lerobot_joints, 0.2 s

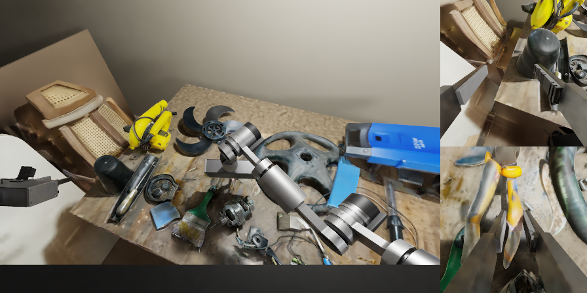R joints 149 -113 -124 -42 1 89 44, 581 -46 60, 37 -11 -92, -10 -99 8, 19. L joints -80 -75 77 -145 -21 90 -4, 489 496 194, 71 -3 -70, -4 -100 0, 60. Torso joints 577. Base. Camera 144 1 731, 66 1 -75, 0 -100 -1
{"right_j1.pos": 149.3, "right_j2.pos": -112.7, "right_j3.pos": -124.5, "right_j4.pos": -42.1, "right_j5.pos": 0.5, "right_j6.pos": 88.7, "right_j7.pos": 43.7, "right_grip.pos": 21, "left_j1.pos": -79.6, "left_j2.pos": -74.8, "left_j3.pos": 76.9, "left_j4.pos": -145.4, "left_j5.pos": -20.9, "left_j6.pos": 90.4, "left_j7.pos": -3.7, "left_grip.pos": 65, "t1.pos": 576.9, "forward.pos": 0.0, "left.pos": 0.0, "turn_left.pos": 0.0}

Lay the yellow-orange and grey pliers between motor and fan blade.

{"right_j1.pos": 149.6, "right_j2.pos": -113.8, "right_j3.pos": -124.0, "right_j4.pos": -40.5, "right_j5.pos": -0.8, "right_j6.pos": 88.7, "right_j7.pos": 44.6, "right_grip.pos": 0, "left_j1.pos": -79.6, "left_j2.pos": -74.8, "left_j3.pos": 76.9, "left_j4.pos": -145.4, "left_j5.pos": -20.9, "left_j6.pos": 90.4, "left_j7.pos": -3.7, "left_grip.pos": 65, "t1.pos": 576.9, "forward.pos": 0.0, "left.pos": 0.0, "turn_left.pos": 0.0}
